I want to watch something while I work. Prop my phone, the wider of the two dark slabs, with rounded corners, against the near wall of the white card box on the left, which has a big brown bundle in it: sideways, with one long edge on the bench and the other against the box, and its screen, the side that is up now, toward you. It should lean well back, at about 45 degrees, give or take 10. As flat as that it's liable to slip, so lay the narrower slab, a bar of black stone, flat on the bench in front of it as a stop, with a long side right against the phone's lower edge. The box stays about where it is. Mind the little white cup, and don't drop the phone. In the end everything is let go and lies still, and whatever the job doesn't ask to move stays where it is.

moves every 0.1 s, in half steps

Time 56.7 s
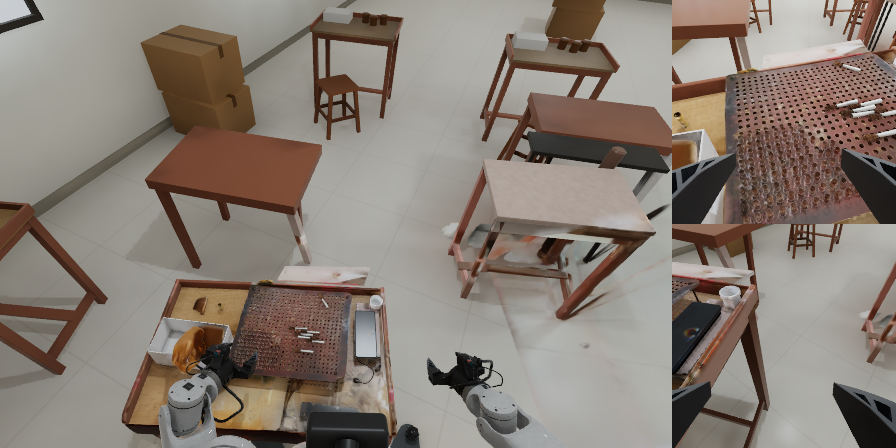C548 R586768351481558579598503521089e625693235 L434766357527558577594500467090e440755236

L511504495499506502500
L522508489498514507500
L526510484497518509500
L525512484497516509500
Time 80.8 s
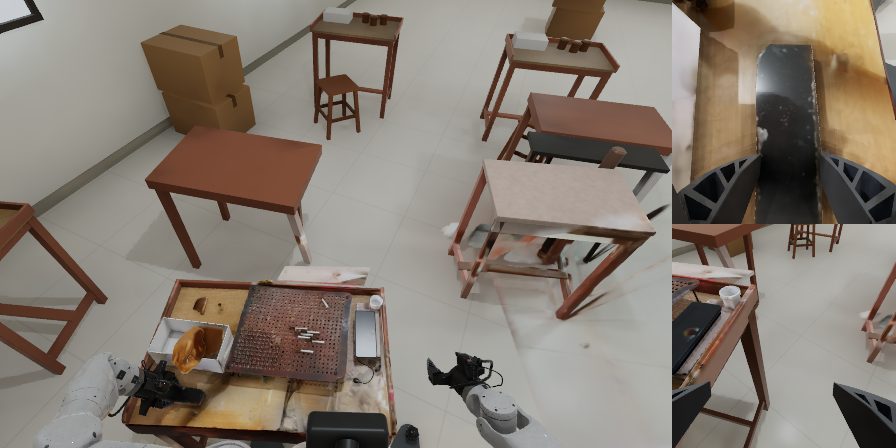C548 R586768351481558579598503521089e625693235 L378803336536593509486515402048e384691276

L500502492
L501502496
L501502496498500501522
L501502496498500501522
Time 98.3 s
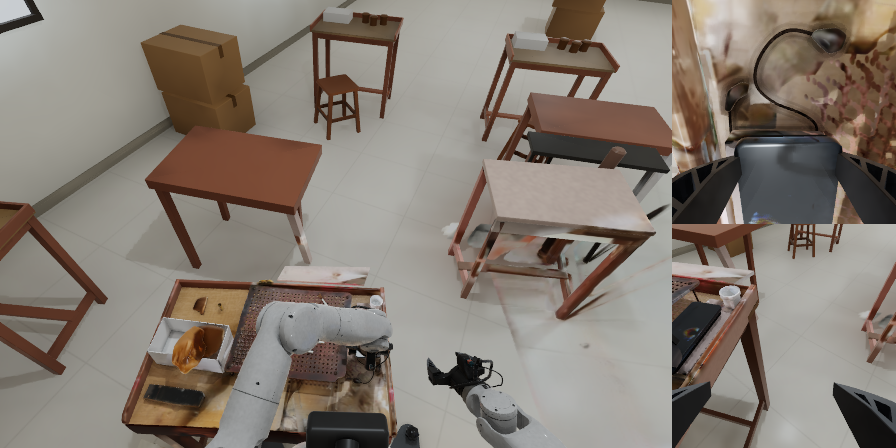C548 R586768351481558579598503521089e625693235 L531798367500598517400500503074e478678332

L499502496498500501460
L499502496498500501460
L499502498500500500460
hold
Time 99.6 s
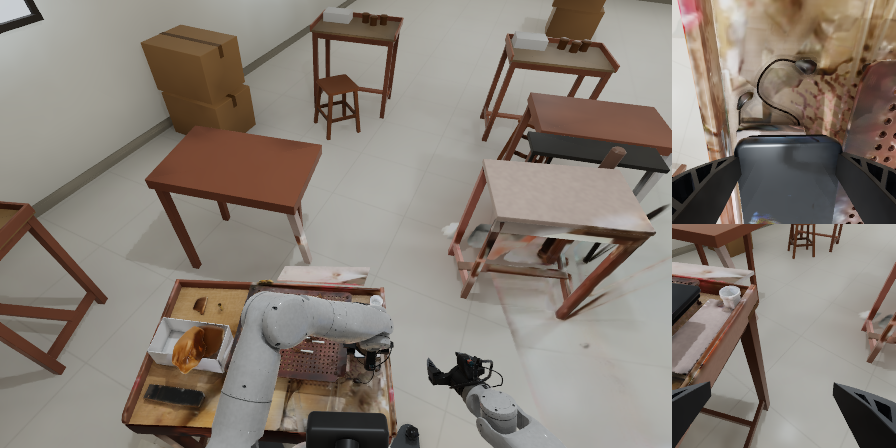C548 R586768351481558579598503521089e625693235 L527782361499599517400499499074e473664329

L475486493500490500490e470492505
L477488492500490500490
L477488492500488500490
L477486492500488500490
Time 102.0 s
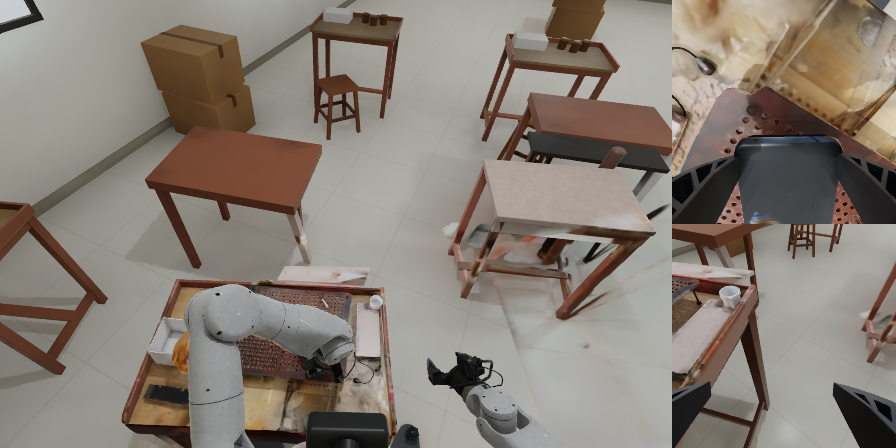C548 R586768351481558579598503521089e625693235 L494779348489599512412496453074e448657328

L473494493501488502490
L477496494501490502490
L477498492500490500490
L476498488500488500490
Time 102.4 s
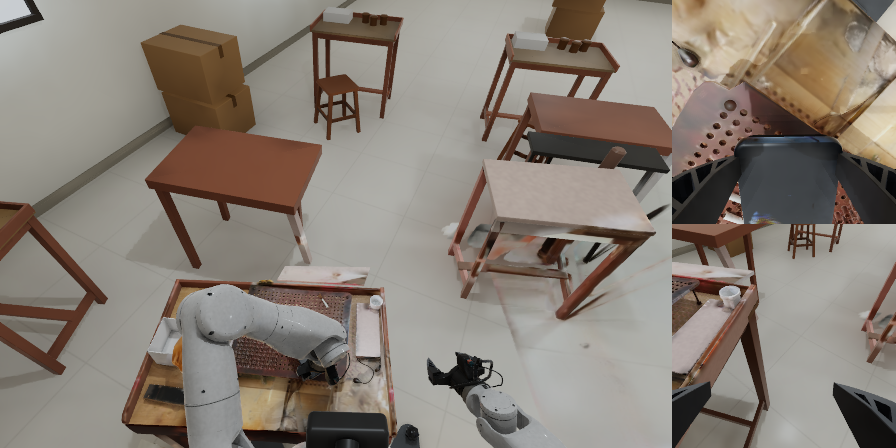C548 R586768351481558579598503521089e625693235 L489779346487599511416495446074e444656327

L474496489500488500490
L474496489500488500490
L474498489501488502490
L476498488501488502490
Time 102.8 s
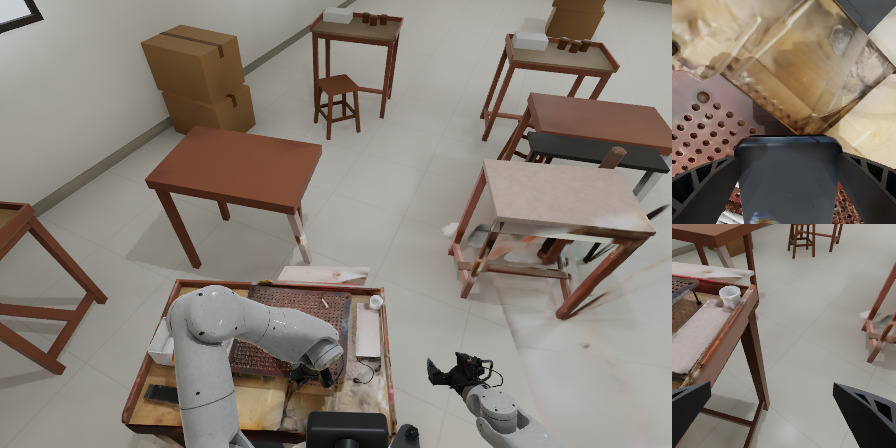C548 R586768351481558579598503521089e625693235 L484779343485598510421494439074e440656326

L478498490500490500490
L476498490500490500490
L476498488500488500490
L475498486500488500490
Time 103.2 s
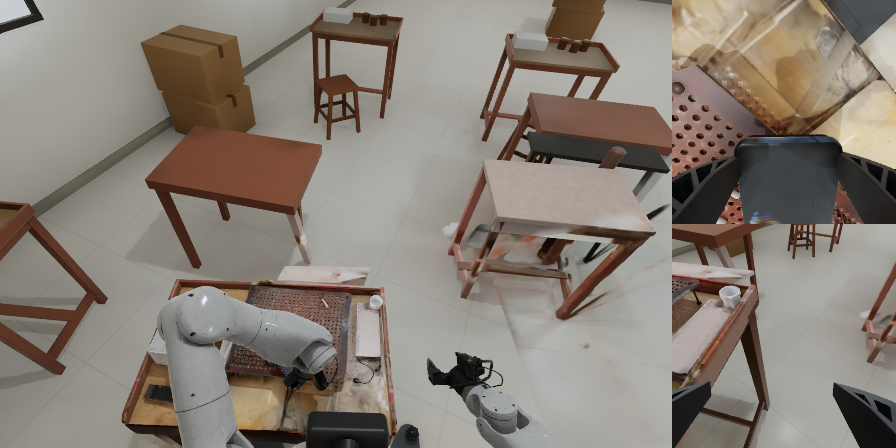C548 R586768351481558579598503521089e625693235 L479779340484598508426494433074e437656325

L475498486500488500490
L475498486501488502490
L478498488501488502490
L480500487500488500490e471508494
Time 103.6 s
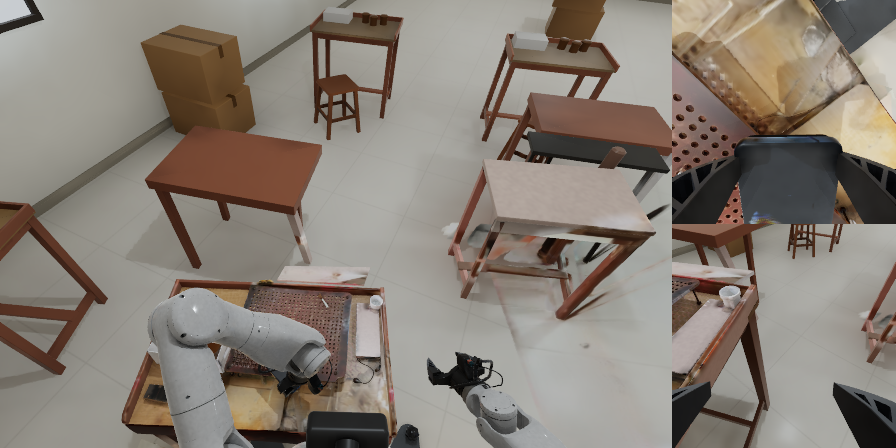C548 R586768351481558579598503521089e625693235 L474780337483598507432493427074e433656324

L478500488500488500490e469510493
L478502483498488501490
L478500483498490501490
L476502482498490501490
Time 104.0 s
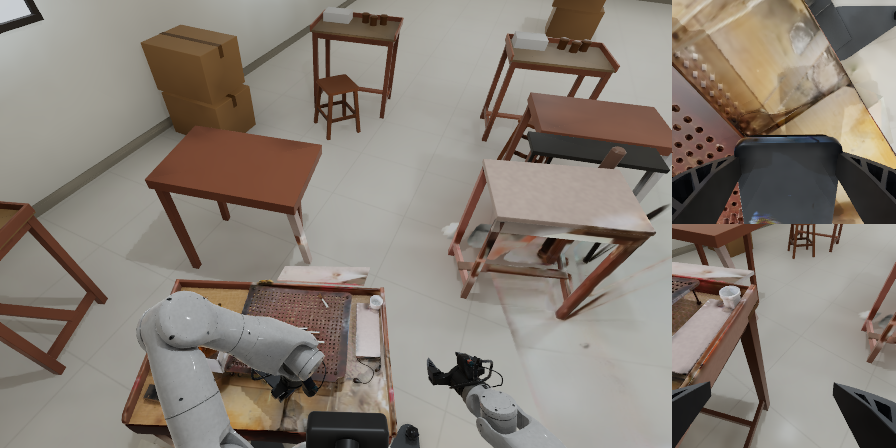C548 R586768351481558579598503521089e625693235 L469780334482598504438492422074e428657323

L475500485500488500490
L475500486500488500490
L480500487500488500490
L478500488500488500490
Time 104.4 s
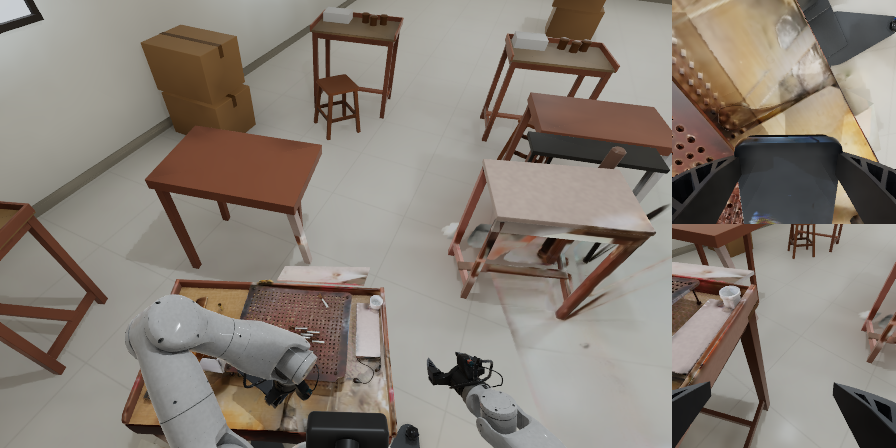C548 R586768351481558579598503521089e625693235 L464781331481598502444491417074e423658321

L474500489502490499490
L472500491502488499490
L474500491502488499490e485492486
L474500491502490499490e487490485
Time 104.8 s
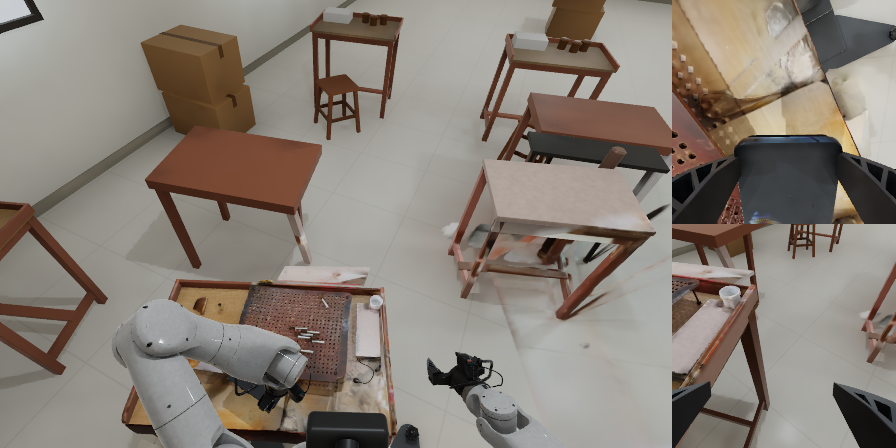C548 R586768351481558579598503521089e625693235 L460781328482598502450492414074e419658318

L472500491502490501490
L473500493502490499490
L479500494502492499490
L479500498504492499490
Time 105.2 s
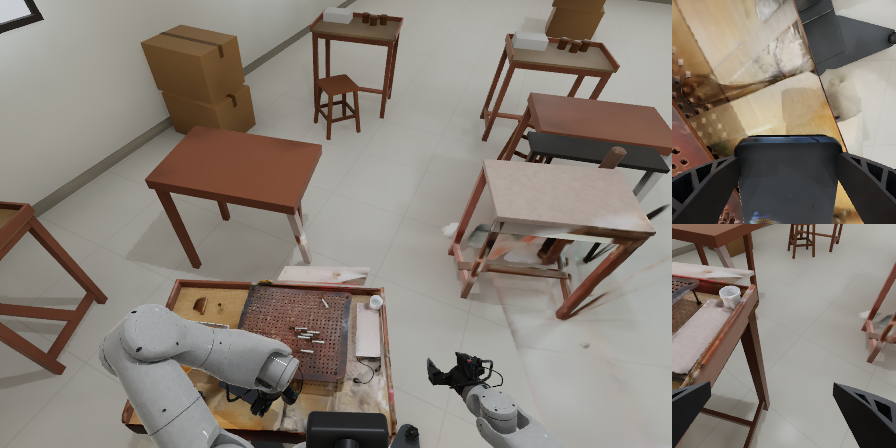C548 R586768351481558579598503521089e625693235 L454782326481598501456493410074e415658315

L475500501506492498490
L471500502506492498490e486488479
L471502502506492498490e487486479
L470500503506492500490
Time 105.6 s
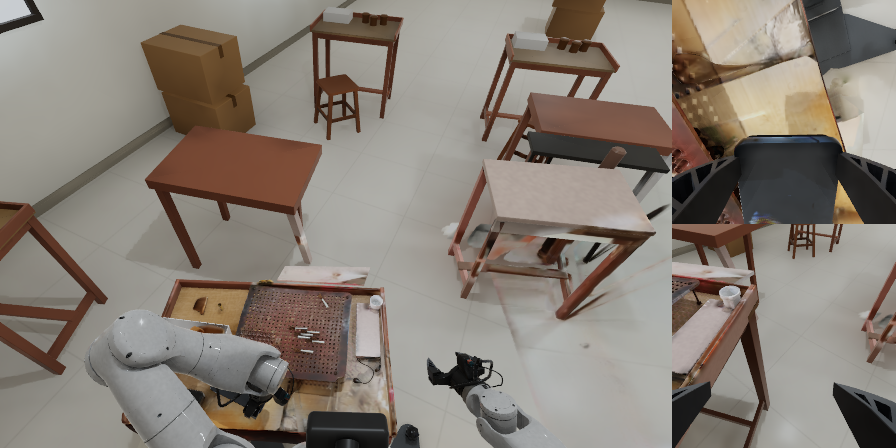C548 R586768351481558579598503521089e625693235 L448783326482598504461497408074e411657311

L471500502508492498490
L471502502508492498490
L473502502506492498490
L475500505506492498490
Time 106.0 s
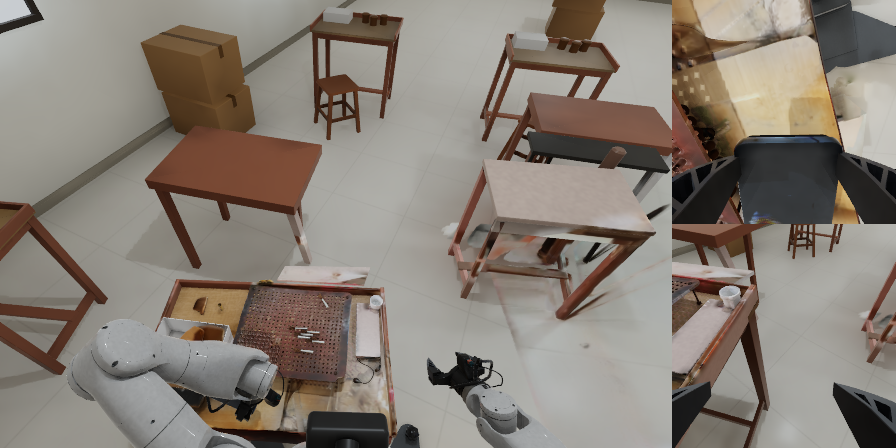C548 R586768351481558579598503521089e625693235 L442784326483598507466501406074e406657306

L474500510508494498490e489490478
L474502510510494497490e489488478
L471502509510494497490
L471502509508494498490
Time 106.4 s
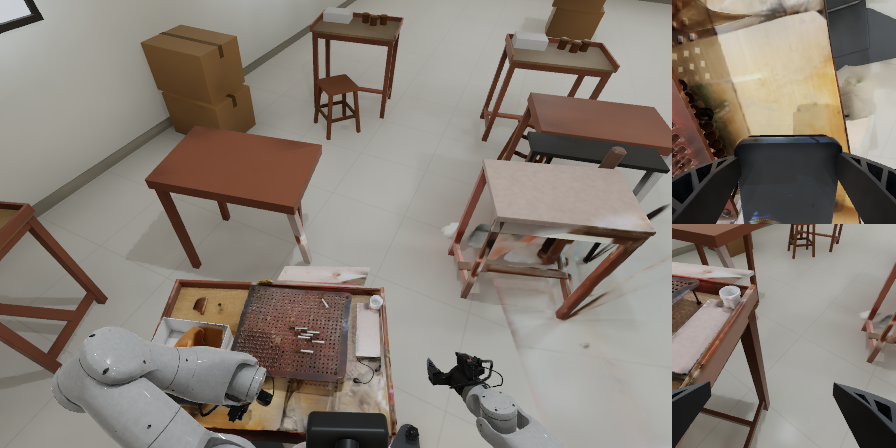C548 R586768351481558579598503521089e625693235 L437784327484598512470507405074e404656301

L471500509508494498490
L472500510510494497490
L476500509510494497490
L476502509510496497490
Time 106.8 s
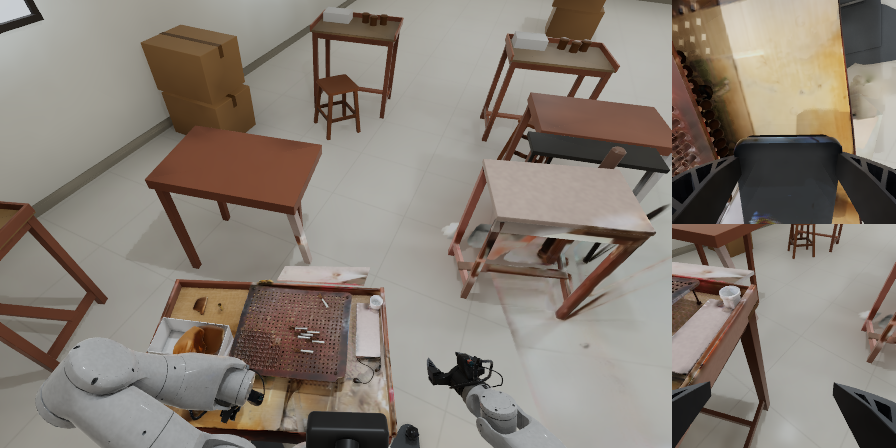C548 R586768351481558579598503521089e625693235 L431785328485597517474513404074e400655296

L474502510510496497490
L472502510510494497490
L472500512512494497490
L470500513512494499490
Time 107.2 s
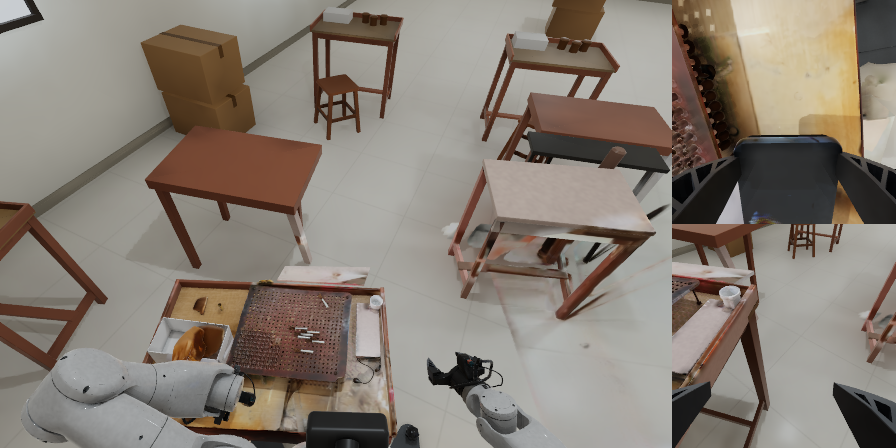C548 R586768351481558579598503521089e625693235 L426786329487596523478520405074e398655291

L470502513512494499490
L474502512510496497490
L473502514513496496490
L472502517518496497490
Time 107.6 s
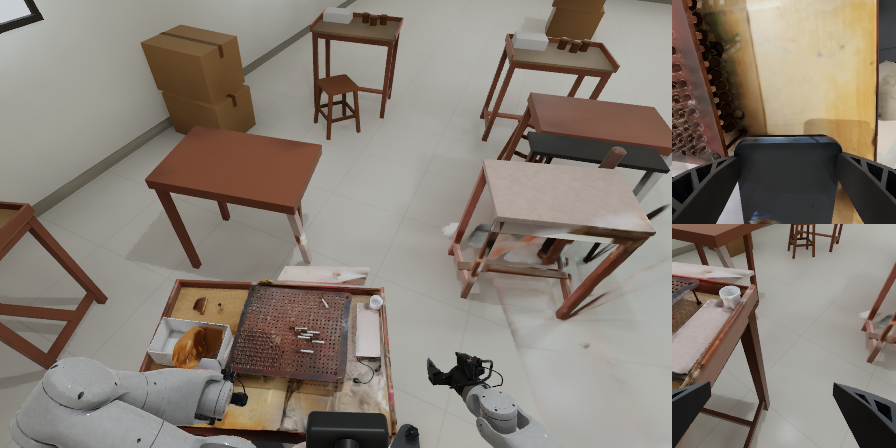C548 R586768351481558579598503521089e625693235 L421787331488594531481529406074e396655288

L471502515518496497490
L471502515520496496490
L481500512512498499490
L483502511514498498490
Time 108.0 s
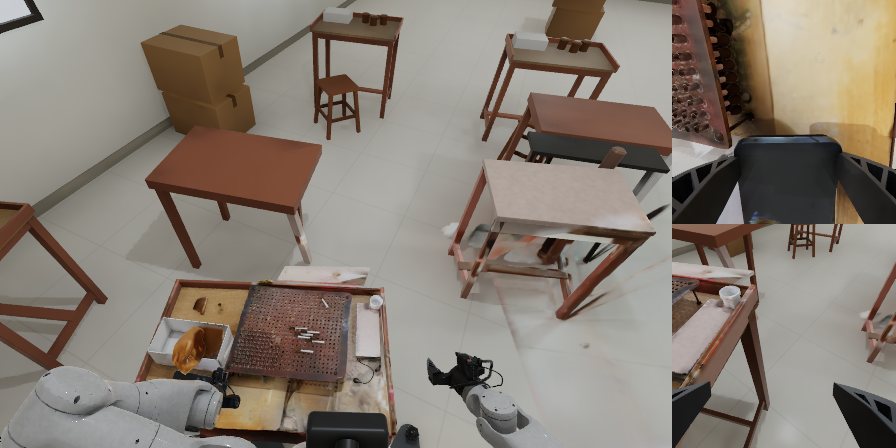C548 R586768351481558579598503521089e625693235 L416788333490590541483539410074e395657285

L478502519522500496490
L472506512522498496490
L480504510516498497490
L484504511516498497490
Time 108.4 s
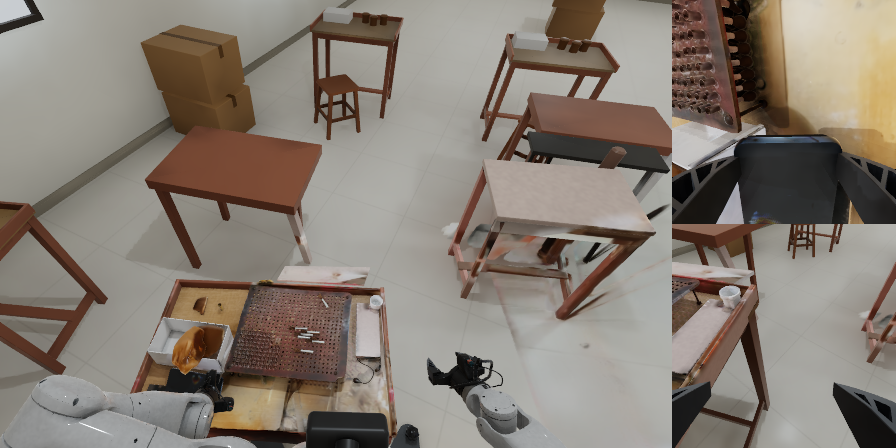C548 R586768351481558579598503521089e625693235 L412789335492584553485552416074e392660283

L486502515520500496490
L483504513520500496490
L483504511518498497490
L489502505510498497490
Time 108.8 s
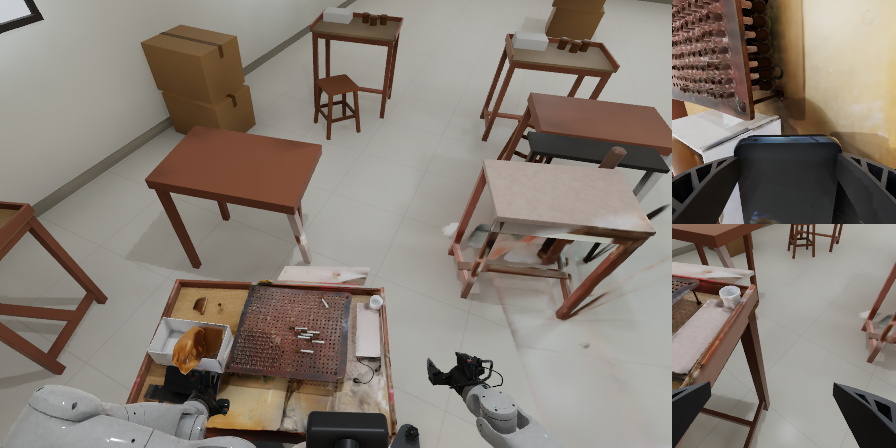C548 R586768351481558579598503521089e625693235 L410789338494577563487562423074e390664281

L493504504510500497490
L491500511514500498490
L488504508512498499490
L490504507512500499490
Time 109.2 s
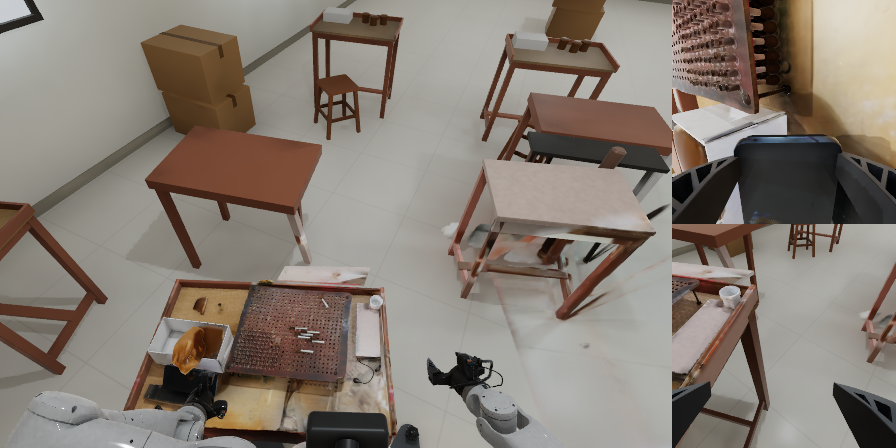C548 R586768351481558579598503521089e625693235 L408789339495571570488569429074e388667280

L492504507512500497490
L491504505510500497490
L493502506506500500490
L492502507508498500490
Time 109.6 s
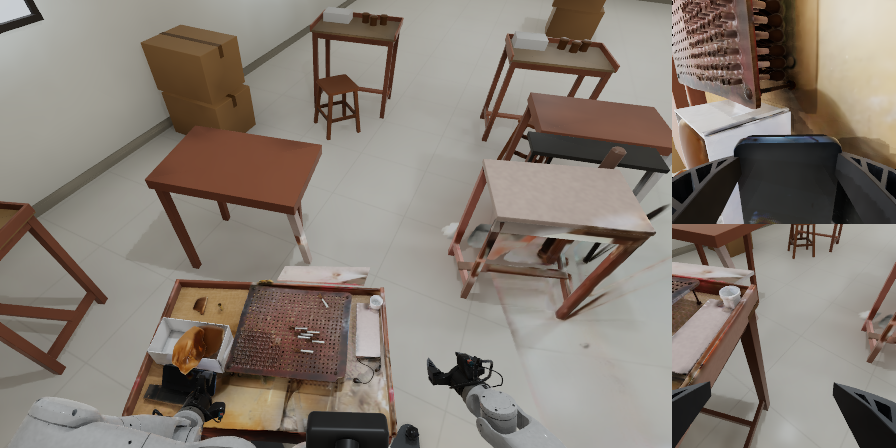C548 R586768351481558579598503521089e625693235 L407790340495567574489574433074e387671278

L492500509510498497490
L492502507510500497490
L490500509512500499490
L490502507512498499490
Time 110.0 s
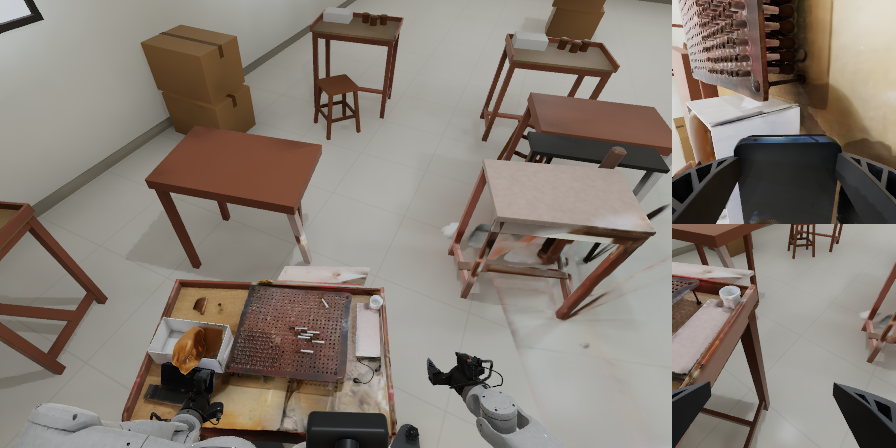C548 R586768351481558579598503521089e625693235 L405790342496561579491579439074e386674277

L491504505510500497490
L492504507510500497490
L491502505508500500490
L499500502
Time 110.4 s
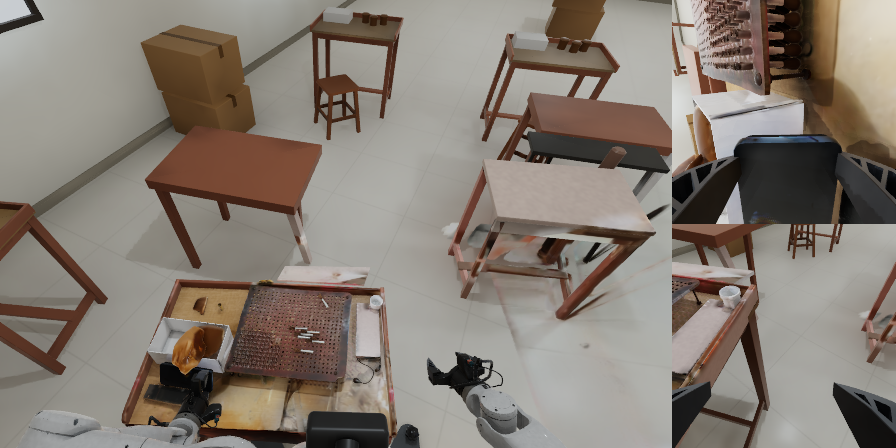C548 R586768351481558579598503521089e625693235 L404790342497556582492582443074e385678276

hold
hold
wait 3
L499504504
L498508507500498500490
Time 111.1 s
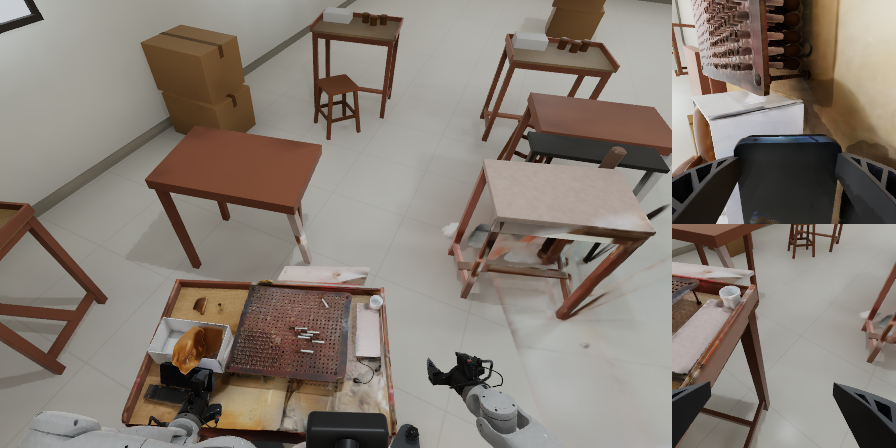C548 R586768351481558579598503521089e625693235 L404791342497556583492582444074e385678276

L498508507
L500508506
L498508507
L500504506
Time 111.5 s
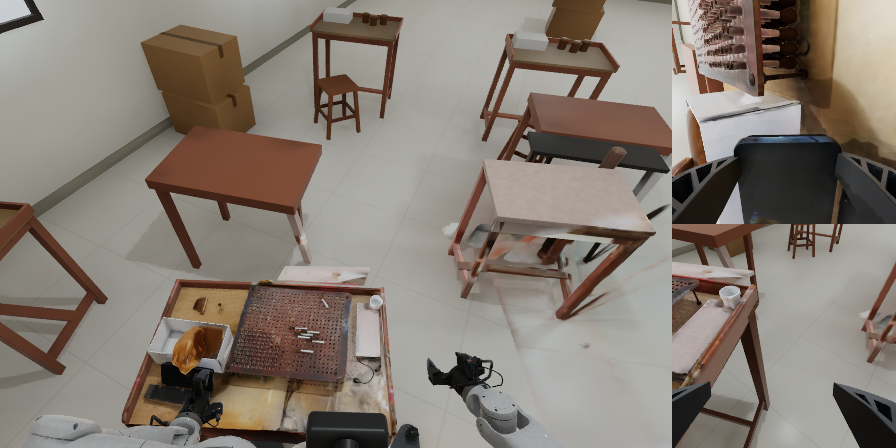C548 R586768351481558579598503521089e625693235 L404793343496556582493582443074e384681275

L499504504499498502490
L499508504
L502508506
L500508506498500501490
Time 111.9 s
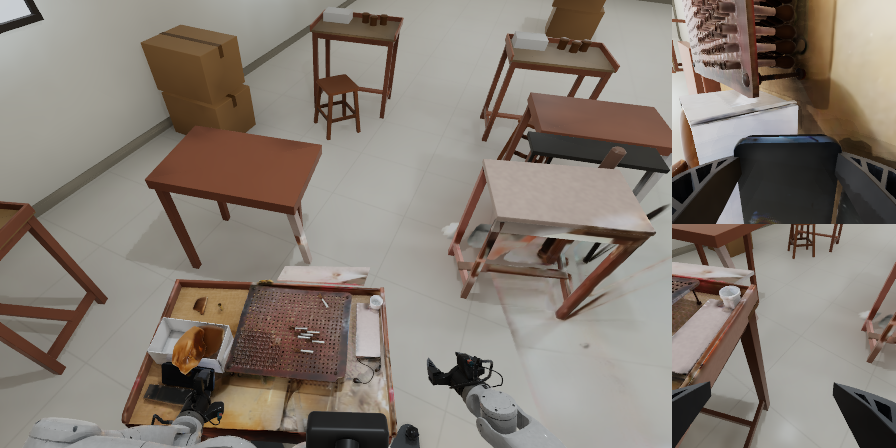C548 R586768351481558579598503521089e625693235 L404794344495557582492581443074e384682274

L499506504
L499506502498500501490
L498508501496500501490
L499508502494500502490
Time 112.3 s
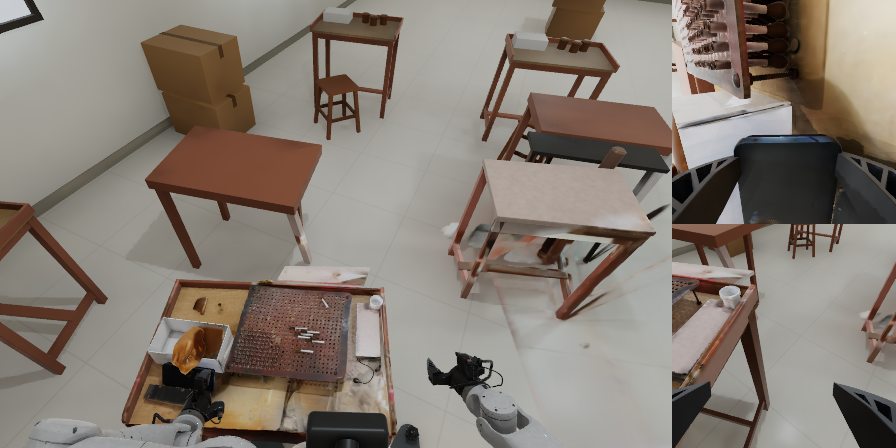C548 R586768351481558579598503521089e625693235 L404796344495559580492580440074e384683274

L501504504
hold
hold
hold
L500500500494500500490
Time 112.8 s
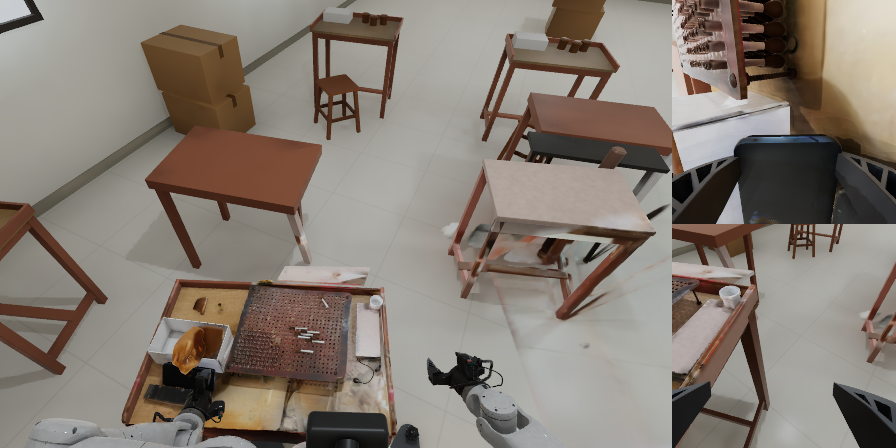C548 R586768351481558579598503521089e625693235 L404796345494560580491579440074e384683274

L502502499488500501490
L502502499486500502490
L504502499485500500490
L502502499492500500490
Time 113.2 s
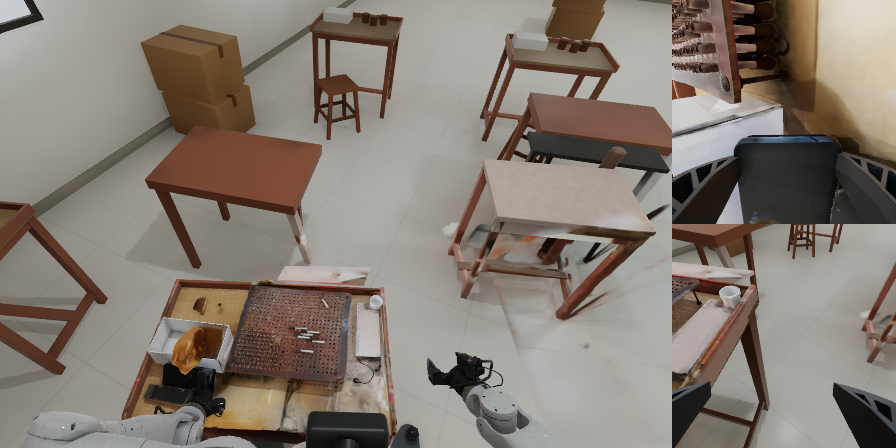C548 R586768351481558579598503521089e625693235 L404797344494568573490573432074e385679276

hold
hold
hold
L500500500499500498514
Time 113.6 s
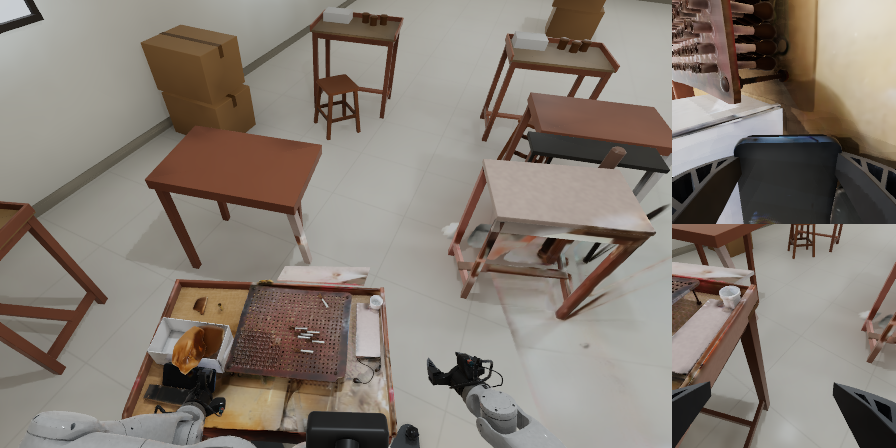C548 R586768351481558579598503521089e625693235 L404797344494568573490573432074e385679276

L500500500499500498507
L500500500500500500505
hold
hold
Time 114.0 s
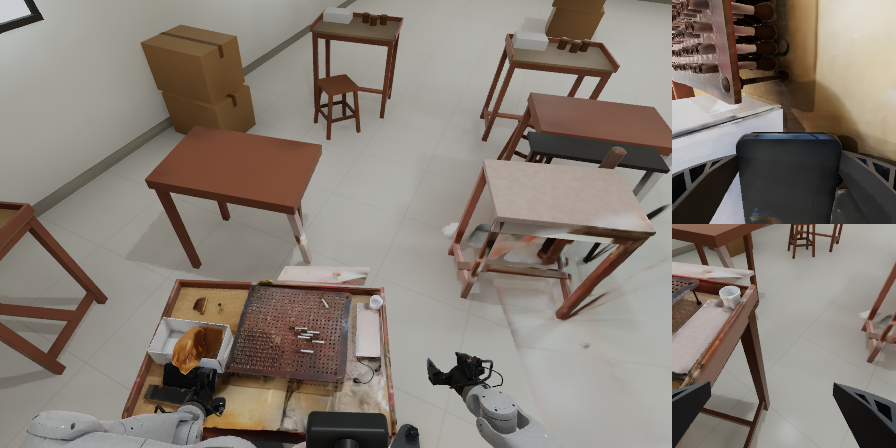C548 R586768351481558579598503521089e625693235 L404797344494568573490573432081e385678276

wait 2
L500496494
L501492489
L501486483
L502482479
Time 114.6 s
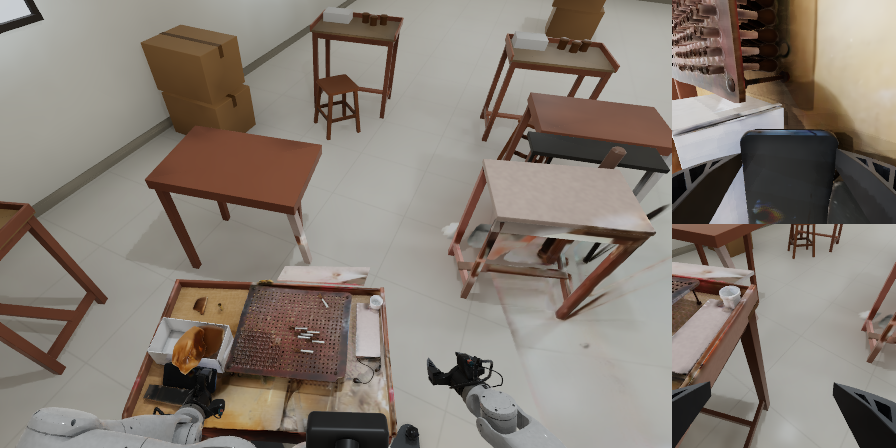C548 R586768351481558579598503521089e625693235 L404795342494568573491573432081e386675277

L502458458
L505436438
L501422433499500502508
L501418439499500502508
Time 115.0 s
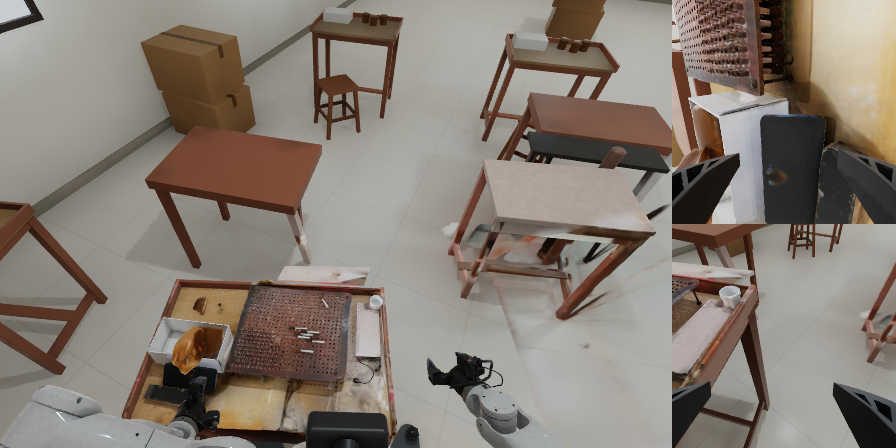C548 R586768351481558579598503521089e625693235 L406782331494567574491573432086e391661280

L498450465499500502505
L497484488
hold
hold
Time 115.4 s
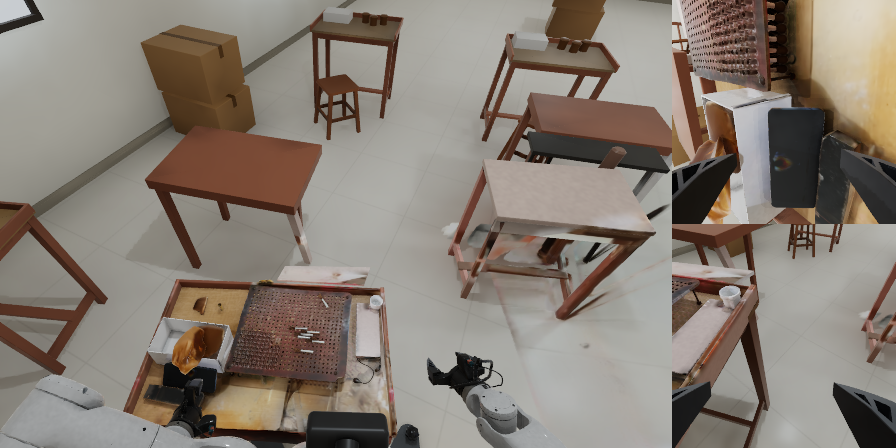C548 R586768351481558579598503521089e625693235 L406778328494568573491573432089e395655282

hold
hold
hold
hold
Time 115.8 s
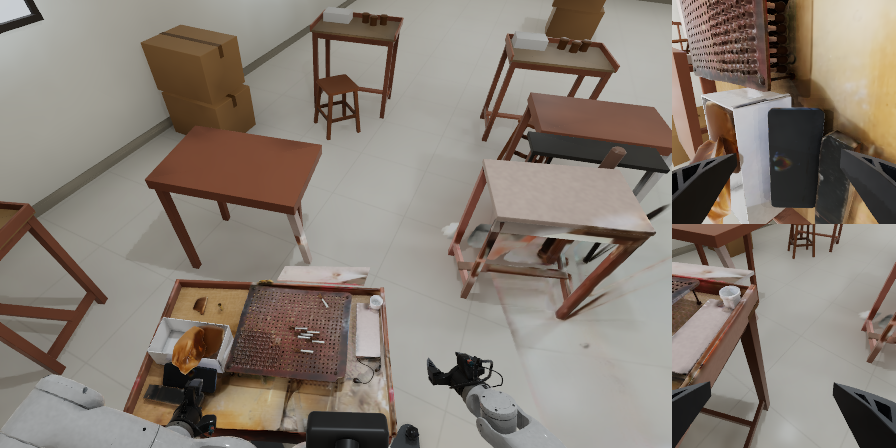C548 R586768351481558579598503521089e625693235 L406778328494568573491573432089e395655282

hold
hold
hold
hold
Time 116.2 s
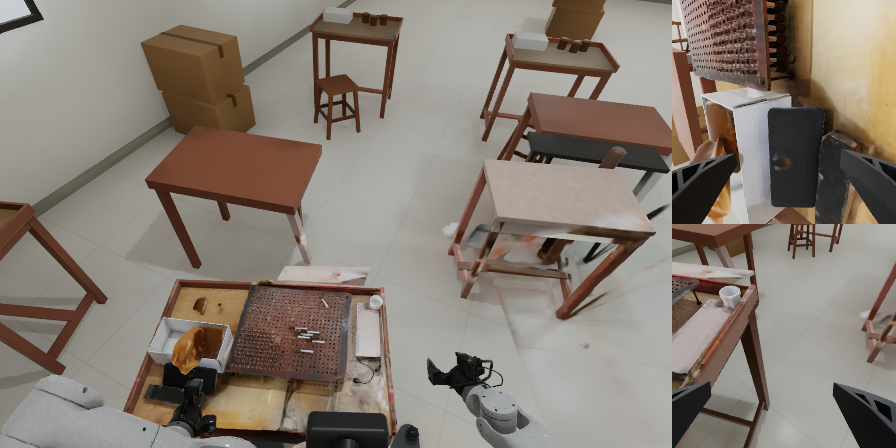C548 R586768351481558579598503521089e625693235 L406778328494568573491573432089e395655282

hold
hold
hold
hold
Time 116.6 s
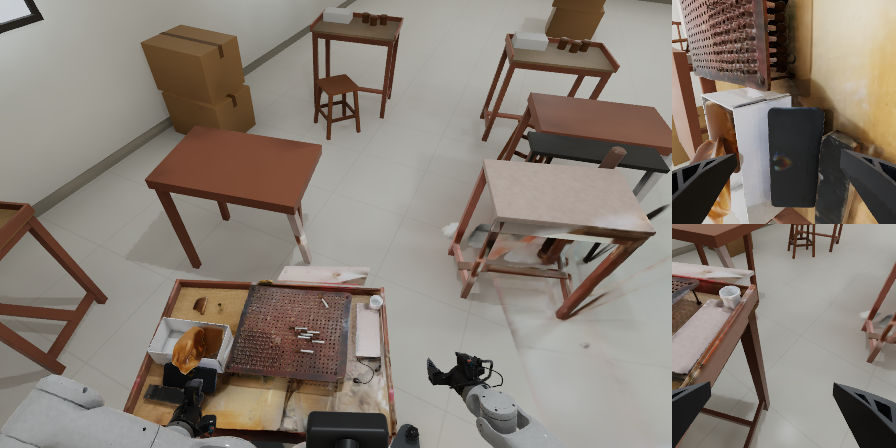C548 R586768351481558579598503521089e625693235 L406778328494568573491573432089e395655282

done
